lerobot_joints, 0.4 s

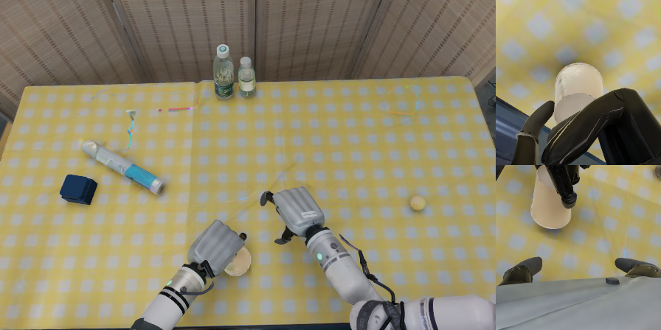R joints 51 -84 13 -108 -36 59 -39, 390 -61 124, -12 59 -80, 93 34 11, 82, tips -18 80 135, -25 149 137, -30 87 92, -42 91 72, -59 88 68. L joints -37 -100 -19 -113 43 55 89, 320 40 97, -8 -25 -96, 80 -59 9, 54, tips 7 87 126, 25 131 140, 32 81 94, 39 80 74, 53 87 60. Camera 204 -10 872, 40 1 -92, -1 -100 -1
{"right_j1.pos": 50.9, "right_j2.pos": -84.1, "right_j3.pos": 13.0, "right_j4.pos": -108.4, "right_j5.pos": -36.3, "right_j6.pos": 59.0, "right_j7.pos": -38.8, "right_grip.pos": 79, "right_thumb_x.pos": -17.5, "right_thumb_y.pos": 80.1, "right_thumb_z.pos": 135.5, "right_index_x.pos": -24.7, "right_index_y.pos": 149.1, "right_index_z.pos": 137.2, "right_middle_x.pos": -29.8, "right_middle_y.pos": 86.8, "right_middle_z.pos": 92.1, "right_ring_x.pos": -41.8, "right_ring_y.pos": 91.4, "right_ring_z.pos": 71.6, "right_little_x.pos": -59.1, "right_little_y.pos": 88.3, "right_little_z.pos": 68.2, "left_j1.pos": -36.7, "left_j2.pos": -99.7, "left_j3.pos": -18.7, "left_j4.pos": -112.6, "left_j5.pos": 42.6, "left_j6.pos": 55.2, "left_j7.pos": 89.5, "left_grip.pos": 52, "left_thumb_x.pos": 7.2, "left_thumb_y.pos": 86.9, "left_thumb_z.pos": 125.8, "left_index_x.pos": 24.7, "left_index_y.pos": 131.2, "left_index_z.pos": 139.6, "left_middle_x.pos": 31.8, "left_middle_y.pos": 81.2, "left_middle_z.pos": 93.7, "left_ring_x.pos": 38.8, "left_ring_y.pos": 80.2, "left_ring_z.pos": 73.9, "left_little_x.pos": 53.1, "left_little_y.pos": 86.9, "left_little_z.pos": 59.6}

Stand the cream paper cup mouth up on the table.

{"right_j1.pos": 39.5, "right_j2.pos": -87.7, "right_j3.pos": 14.8, "right_j4.pos": -103.3, "right_j5.pos": -51.4, "right_j6.pos": 53.0, "right_j7.pos": -20.2, "right_grip.pos": 85, "right_thumb_x.pos": -17.5, "right_thumb_y.pos": 80.8, "right_thumb_z.pos": 135.1, "right_index_x.pos": -24.8, "right_index_y.pos": 148.4, "right_index_z.pos": 137.3, "right_middle_x.pos": -29.8, "right_middle_y.pos": 86.8, "right_middle_z.pos": 92.1, "right_ring_x.pos": -41.8, "right_ring_y.pos": 91.4, "right_ring_z.pos": 71.6, "right_little_x.pos": -59.1, "right_little_y.pos": 88.3, "right_little_z.pos": 68.2, "left_j1.pos": -25.1, "left_j2.pos": -97.6, "left_j3.pos": -22.0, "left_j4.pos": -107.5, "left_j5.pos": 57.9, "left_j6.pos": 43.1, "left_j7.pos": 65.6, "left_grip.pos": 49, "left_thumb_x.pos": 7.2, "left_thumb_y.pos": 86.9, "left_thumb_z.pos": 125.8, "left_index_x.pos": 24.7, "left_index_y.pos": 131.2, "left_index_z.pos": 139.6, "left_middle_x.pos": 31.8, "left_middle_y.pos": 81.2, "left_middle_z.pos": 93.7, "left_ring_x.pos": 38.8, "left_ring_y.pos": 80.2, "left_ring_z.pos": 73.9, "left_little_x.pos": 53.1, "left_little_y.pos": 86.9, "left_little_z.pos": 59.6}
